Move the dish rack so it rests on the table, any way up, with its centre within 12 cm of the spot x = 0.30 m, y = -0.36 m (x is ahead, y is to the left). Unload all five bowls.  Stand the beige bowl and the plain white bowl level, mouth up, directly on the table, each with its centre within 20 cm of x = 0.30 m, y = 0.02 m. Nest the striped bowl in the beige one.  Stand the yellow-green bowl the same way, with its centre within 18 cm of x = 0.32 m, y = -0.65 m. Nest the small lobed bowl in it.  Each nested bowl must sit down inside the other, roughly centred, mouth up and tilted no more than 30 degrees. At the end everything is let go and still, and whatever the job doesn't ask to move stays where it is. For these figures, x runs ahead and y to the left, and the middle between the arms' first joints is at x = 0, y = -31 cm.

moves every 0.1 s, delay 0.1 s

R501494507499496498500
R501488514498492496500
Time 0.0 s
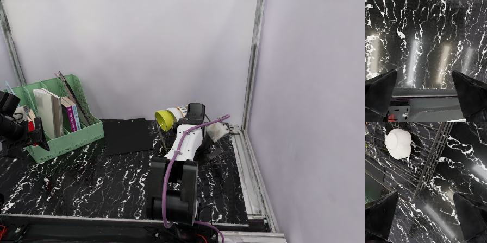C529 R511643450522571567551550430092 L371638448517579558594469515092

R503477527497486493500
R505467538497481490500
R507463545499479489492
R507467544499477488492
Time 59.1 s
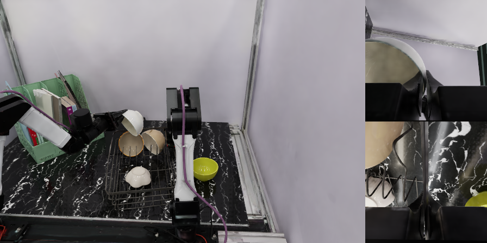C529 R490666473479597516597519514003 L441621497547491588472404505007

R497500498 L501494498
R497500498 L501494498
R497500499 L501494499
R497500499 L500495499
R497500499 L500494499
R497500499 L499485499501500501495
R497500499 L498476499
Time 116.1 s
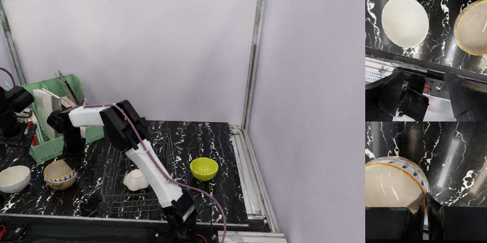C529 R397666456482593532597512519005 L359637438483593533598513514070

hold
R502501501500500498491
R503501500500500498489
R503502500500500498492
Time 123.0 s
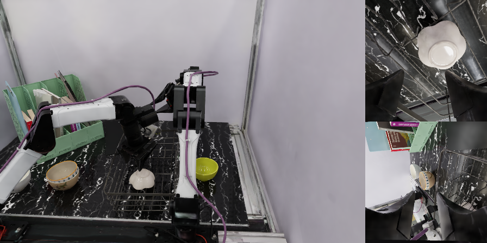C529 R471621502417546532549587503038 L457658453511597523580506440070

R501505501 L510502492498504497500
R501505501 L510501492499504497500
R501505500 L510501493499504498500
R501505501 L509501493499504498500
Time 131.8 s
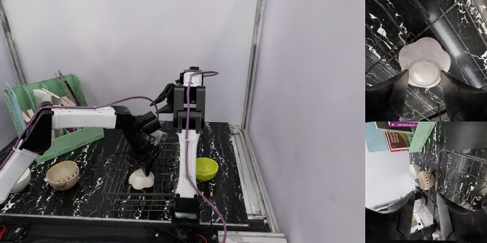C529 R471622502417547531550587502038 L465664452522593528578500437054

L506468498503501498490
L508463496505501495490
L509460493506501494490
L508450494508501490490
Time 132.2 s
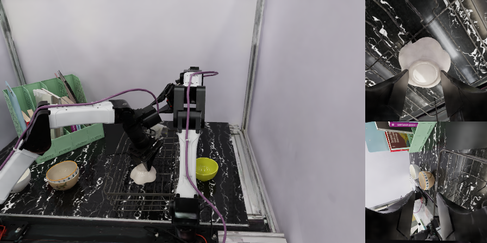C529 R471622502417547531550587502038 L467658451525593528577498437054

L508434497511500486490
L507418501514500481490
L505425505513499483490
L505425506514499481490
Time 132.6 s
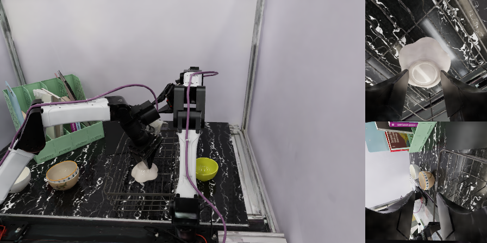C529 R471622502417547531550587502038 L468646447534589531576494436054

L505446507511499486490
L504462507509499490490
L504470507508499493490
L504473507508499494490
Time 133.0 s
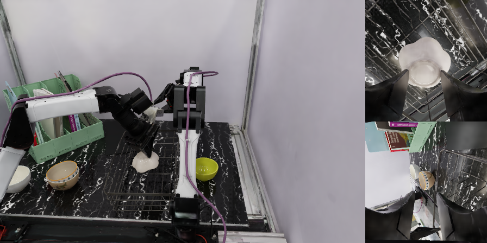C529 R471622502417547531550587502038 L469639447540585534576490436054

L503474506508499494490
L503474506507499494490
L503475506506499494490
L502477505505499495490
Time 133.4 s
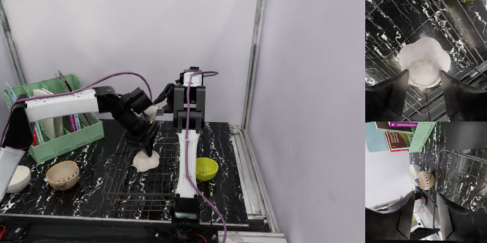C529 R471622502417547531550587502038 L469638448541584536576491436054

L502483504504500496490
L502491503502500498490
L502496502
L502499501
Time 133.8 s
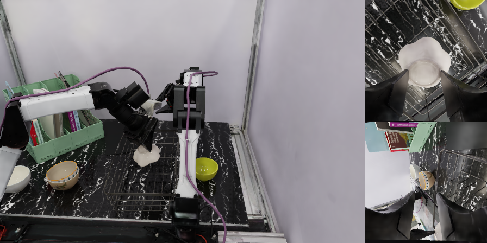C529 R471622502417547531550587502038 L469633449544581540576490436054

hold
L500504500
L499506499
L499506499
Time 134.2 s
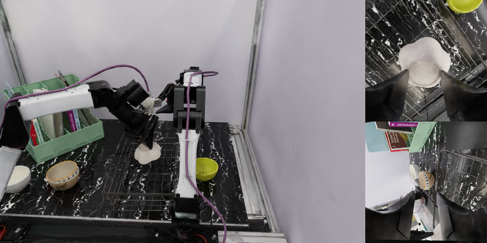C529 R471622502417547531550587502038 L470631449545580540576490436054

L499506499
L499506499
L499506499
L499506499
L499506499
L499506499
L499506499
L499505499
L499505499
L500505499
L500505500
L500503500
hold
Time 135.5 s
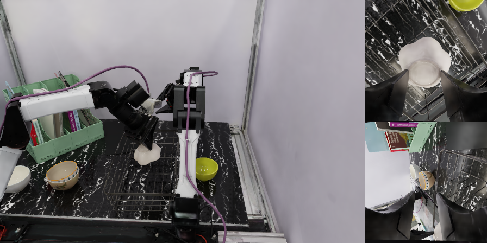C529 R471622502417547531550587502038 L470632449544581540576490436054

hold
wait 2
L500498505499499495490
L500496511497498490490
L499491520495496483490
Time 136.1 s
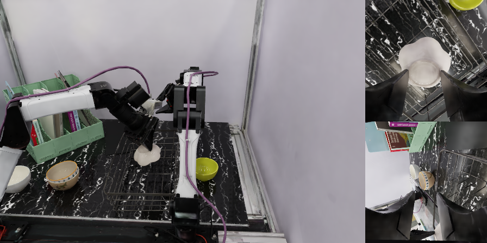C529 R471622502417547531550587502038 L470635448544582538576489436054

L497477530495493475490
L496457537497491467490
L497444537498491462490
L498439532499493459490
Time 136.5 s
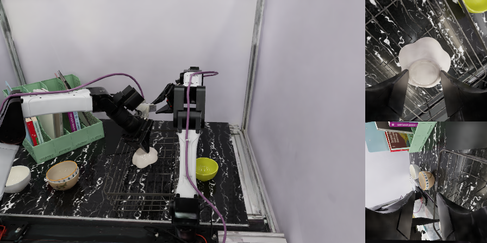C529 R471622502417547531550587502038 L465639456549580534578477442054

L496441529500495459490
L491444526501496459490
L487444524502498460490
R496496499500502503500 L481440520504499460490
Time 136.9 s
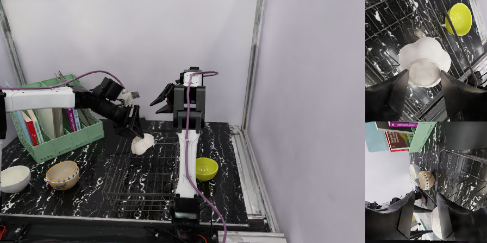C529 R471622502417547531550587502038 L459631467568564536572450452054

R493491497499504506500 L477436516506501460490
R493491497499504506500 L485440509507502466490
R490480491500505510500 L482441503509504468490
R487469488502505513500 L478443499511505469490
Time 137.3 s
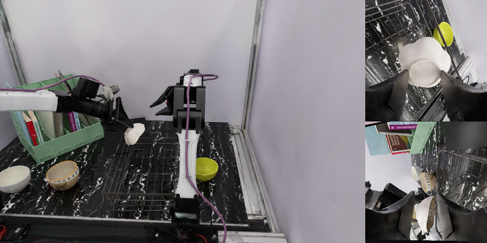C529 R470624503417546533548588497038 L451625472580547538560434455054

R485467485502505514500 L475451495510506472490
R484465484502503515500 L467451493511505473490
R484467483502502515500 L467450488514507473490
R485471479501502516500 L463453480515508474490
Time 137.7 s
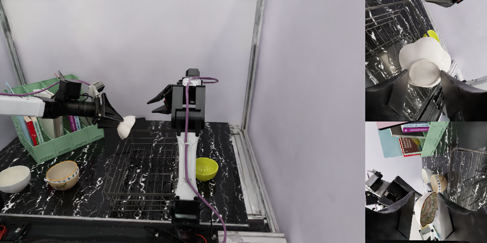C529 R467618499415536538537593494038 L440619472588528538544424452054

R488477483501501512500 L474457483513507479490
R488473476501500514500 L487460487512506484490
R487469469501499516500 L499464490510505488490
R488476470500499514500 L500474491507504492490
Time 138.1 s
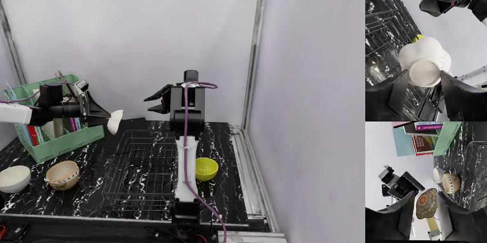C529 R465614494413528540527596492038 L433614470592514537533422446054

R488474465500497514500 L499480493505503494490
R489474466501496514500 L498482493505502494490
R491481464499496513500 L498483495504502495490
R492484465499496512500 L498486497504501496490
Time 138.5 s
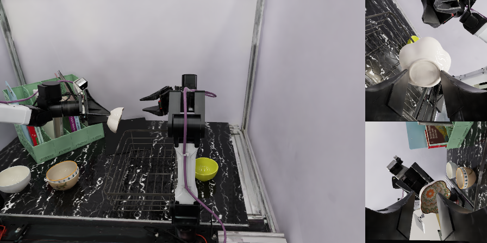C529 R461609483409516539513599489038 L433610468594509534528423443054

R493484470501496509500 L498491500502500498490
R494488473501496508500 L499497502
R495490477501497506500 L499501503
R496493480500497505500 L500502502
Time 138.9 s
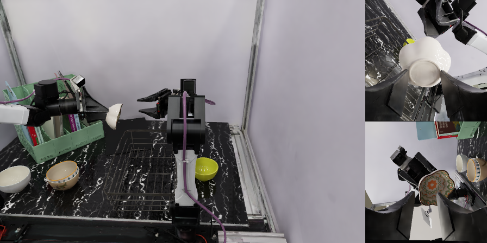C529 R460606477408510537506599489038 L433607468594505533525423441054

R496494482500498504500 L500502502
R496495483500498504500 L500502502
R496496484500498503500 L500502502
R496497484500498503500 L500502502
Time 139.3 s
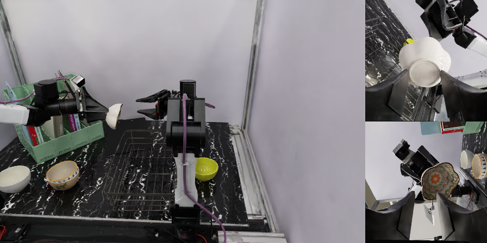C529 R459605473407507535503599488038 L433607468594505534525423441054

R497497486500498503500 L500502502
R497499489 L500502502
R497499492 L500502501
R497500494 L500502501
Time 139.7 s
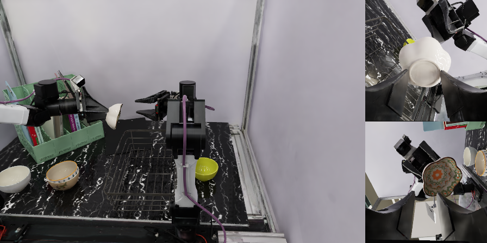C529 R459604471406505534501599488038 L433607468594505534525423441054

R497501494 L500502501
R498502494
R498501495
R499499497
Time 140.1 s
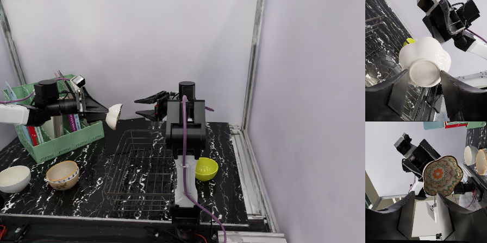C529 R458605470406504533500599487038 L433608468594506534526423442054

R500498499
R500500500
hold
hold
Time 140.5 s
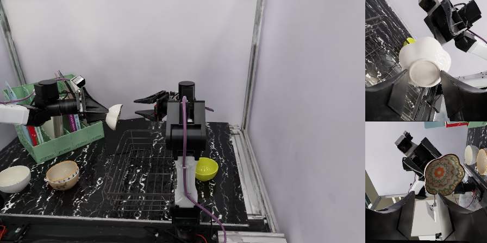C529 R458604469406504533500599489038 L433608468594506534526423442054

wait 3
R493500500501499500500
R487499500502498500500
R478498500503496500500
R474497501503496500500
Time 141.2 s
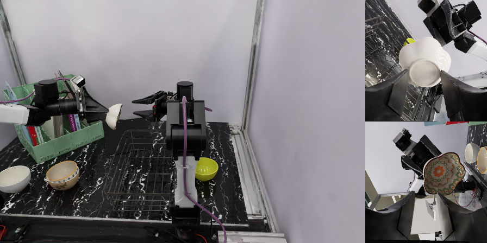C529 R456604468405503530500599489038 L433608468594506534526423442054

R481498505
R483498509
R486497512501503500500
R486496512501503500500
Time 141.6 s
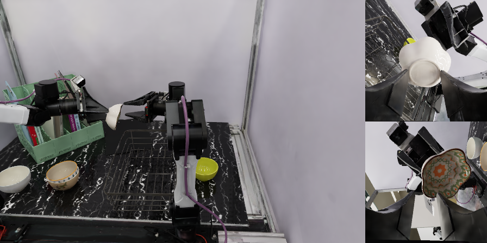C529 R449604466403503526501600490038 L433608468594506534526423442054

R487496512501503500500
R489495512502503500500
R490495512502503500500
R490495512501503500500
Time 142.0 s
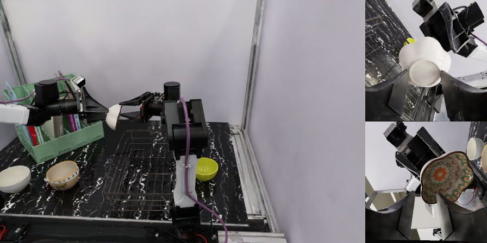C529 R445605466403504526501600490038 L433608468594506534526423442054

R490495512501503501500
R489496511501503501500
R491496511501503500500
R494496511501503500489
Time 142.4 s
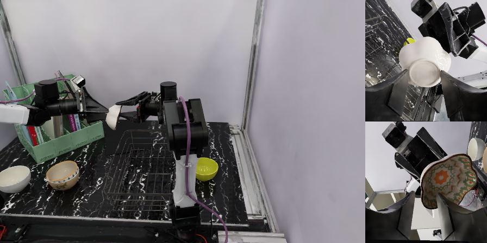C529 R442604465403504526501600490038 L433608468594506534526423442054

R497496512501503500489
R499496512501503500492
R499496511
R499496511
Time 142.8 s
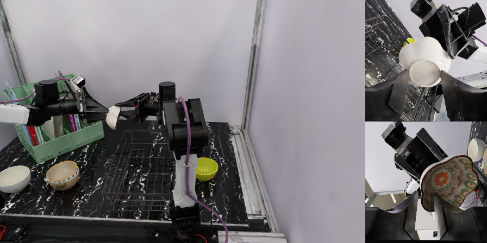C529 R441604466404503527501600491028 L433608468594506534526423442054

R499497510
R499499507500501500492
R500501503500500500492
R500501501500500500494
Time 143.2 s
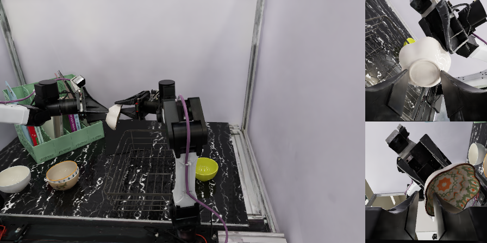C529 R441603469404503528501600491023 L433608468594506534526423442054

hold
hold
hold
R500500499500500500480
R500500499500500500480
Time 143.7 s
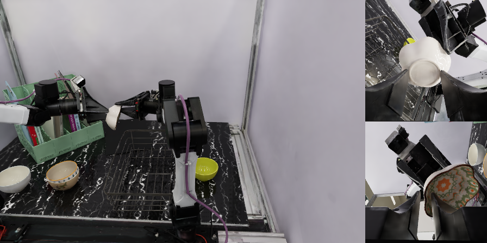C529 R441604469404503528501600491011 L433608468594506534526423442054

R500500499500500500488
hold
hold
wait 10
L500500500500500500507
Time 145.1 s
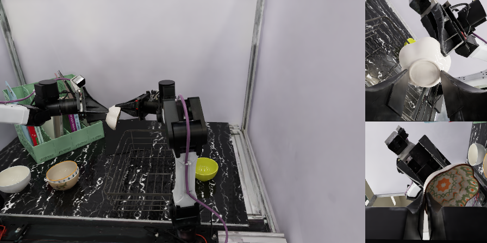C529 R441604469404503528501600491005 L433608468594506534526423441054

hold
hold
hold
hold
L495498500500500500521
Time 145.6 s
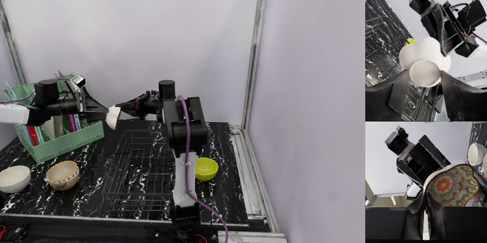C529 R441604469404503528501600491005 L433608468594506534526423441054

L490496501500500500521
R502501506498503499496 L477492501500500500516
R503503513495507497496 L466488498
R503503513495507497496 L472489494
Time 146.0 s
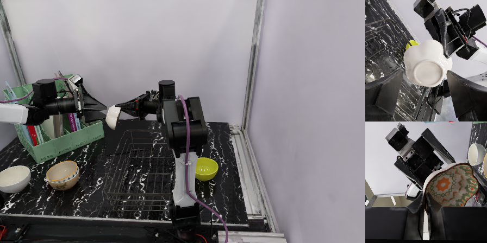C529 R441604469404504529501599490005 L427607472593506537527423443074

R507505521492512494496 L470487487501503501500
R511504527490516492496 L469490483500505502500
R510500524492514493496 L475496485498505502500
R514501525492515491496 L470495485498504502500
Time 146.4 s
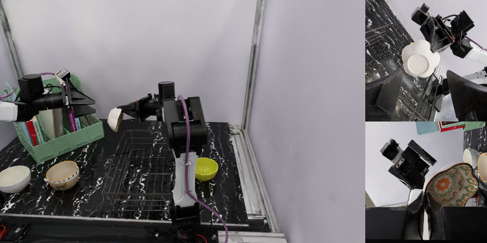C529 R442608474409513538505598480005 L417601472592503539527423442074

R518504526490517489496 L470495480498505502500
R517501521492514491496 L477497481498505502500
R521502521492515489496 L486499484499504502500
R525506519491516488496 L499503485499505502500
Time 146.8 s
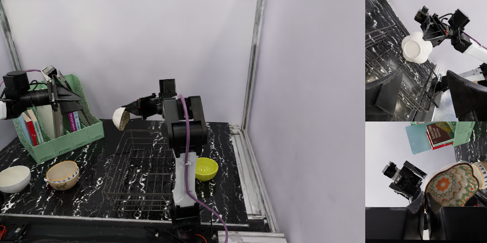C529 R445610480415524547510595470005 L409598471592503539527423442074

R533506520489518485496 L502508489498505503500
R538506520489519483496 L503508490498504503500
R543507516488518481496 L503507491498504503500
R545509511487518480496 L502505493499503502500
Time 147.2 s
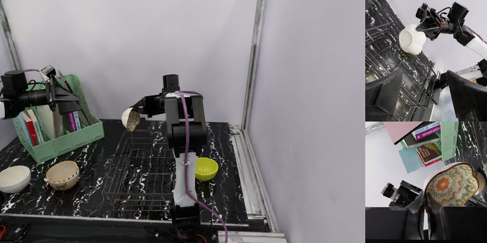C529 R454614486430542558518589457004 L408599469593504536526422443074

R548513506485517479496 L501502494
R550516502484516479496 L501500496
R552517498483515479496 L501499497
R553519496481514478496
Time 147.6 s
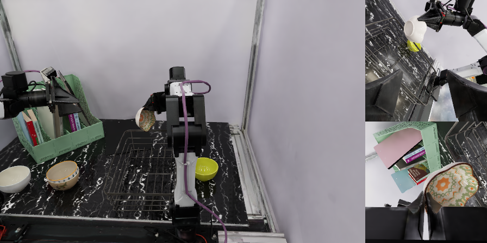C529 R468615487449560562525579444004 L409600468594505535526423442074

R554523493479513478496
R554525490478512479496
R540522489482509485496
R539521485482508485496
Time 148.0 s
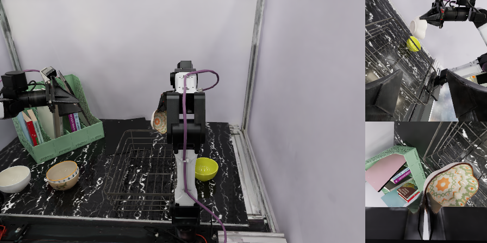C529 R482619486470577556531563429004 L409599468594505534526423442074

R540520484481508485496
R533514489485506488496
R538517488483508486496
R540520484481508485496
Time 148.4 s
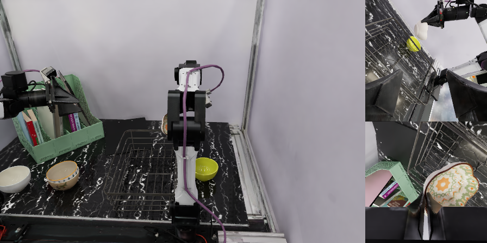C529 R489623483481586548532552421004 L409599468594505534526423442074

R544524483477509483496
R548527482476510482496
R547531481474510481496
R546533479474509481496
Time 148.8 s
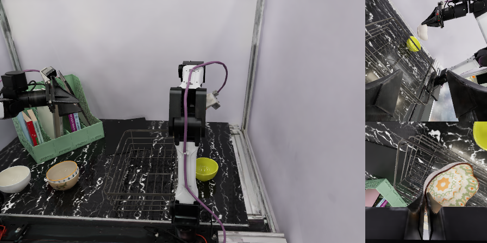C529 R500628481496594534532533411004 L409599468594505534526423442074

R543535480474509480496
R542537481474509479496
R538536483475508479496
R534533486478508480496
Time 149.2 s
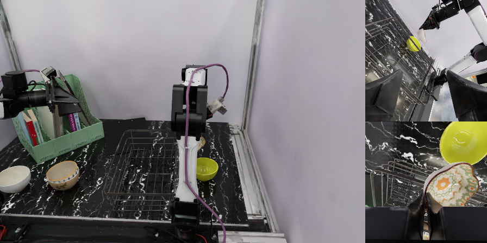C529 R510639477514598513529508405004 L409599468594505534526423442074

R528527487482507482496
R522517487486506487496
R519512487488505488496
R516512487488505489496
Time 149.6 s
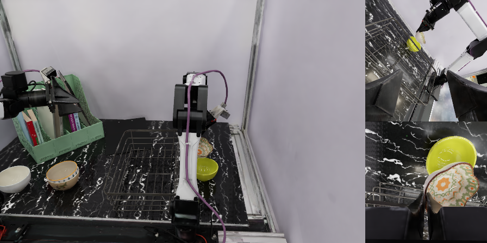C529 R517647477527596499525492404004 L409600468594505534526423441074

R515513487488504489496
R513513487488504490496
R512511486488503491496
R512510486489503491496
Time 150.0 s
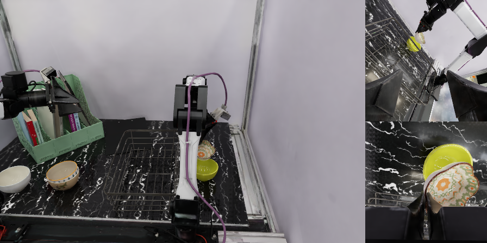C529 R519651477532595495523487404004 L409600468594505534526423441074

R512510486488503491496
R511510486488503491496
R510508485489503492496
R508505486490503494496
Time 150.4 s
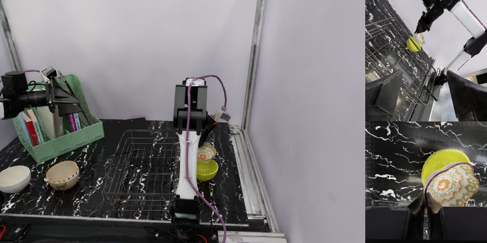C529 R520653477536593491521483404004 L409600468594505534526423441074

R508501486491502495496
R507501485491502495496
R507501485491502495496
R507501485491502496496
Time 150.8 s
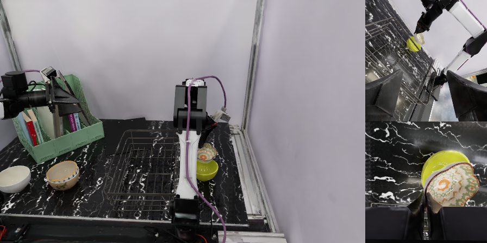C529 R521654477538592490521481404004 L409600468594505534526423442074

R505500487492502496496
R504499489494501498496
R502497492496501498496
R501497495
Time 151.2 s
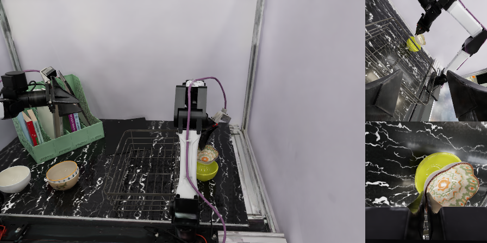C529 R522655474540590484518474405004 L409600468594505534526423442074

R500498497
hold
hold
hold
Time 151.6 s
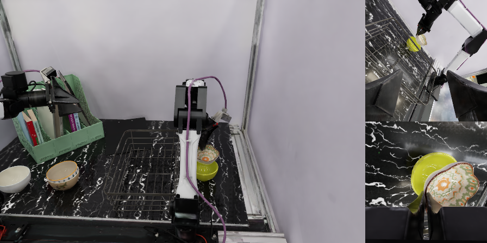C529 R522654473541590482518473405004 L409600468594505534526423442074

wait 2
R498506500
R497510500
R496517500
R496524500
R498527501
R499526502
R500521504
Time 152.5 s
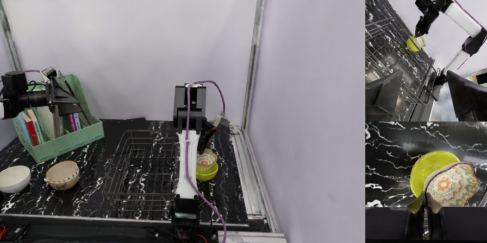C529 R521659472541589481518472406004 L409600468594505534526423442074

R500519504
R500517503
R499518501
R499516501
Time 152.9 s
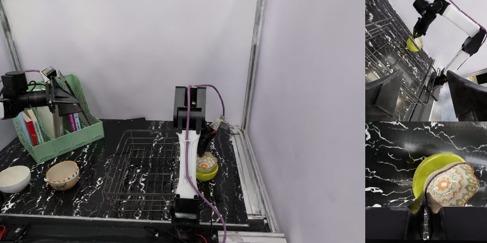C529 R521663472541589482518473405004 L409600468594505534526423442074

R500515501
R500515501
R499514500
R499512500
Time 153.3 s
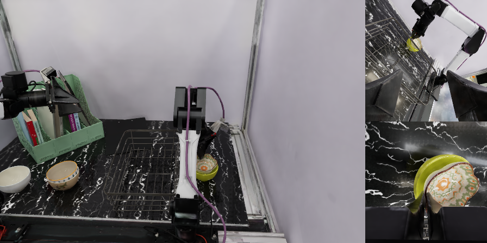C529 R521665473541590483518473405004 L409600468594505534526423442074

R499510500
R499508500
R500508499
R499508499
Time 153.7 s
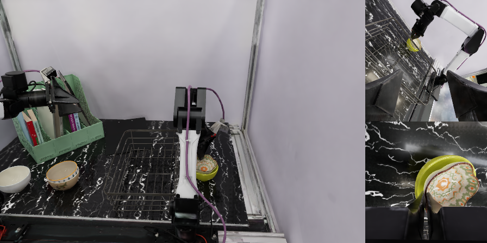C529 R521666473541590483518474405004 L409600468594505534526423442074

R499508498
R500506499
R500504500
hold
